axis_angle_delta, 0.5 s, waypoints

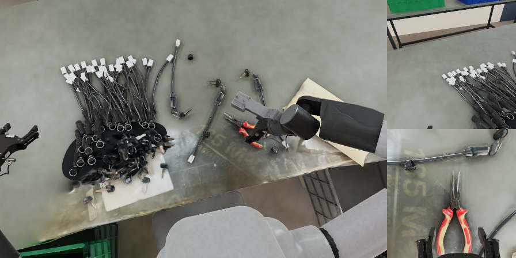R 346 -220 58, 27 17 -95, 67 -74 6, 70. L 467 441 201, 76 -28 -59, -35 -94 0, 70. Camera 119 39 997, 28 -7 -96, -25 -97 0

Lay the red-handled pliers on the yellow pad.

right position: 1.3 0.9 -4.6; rotation: 0.76 0.65 -0.03 0.7
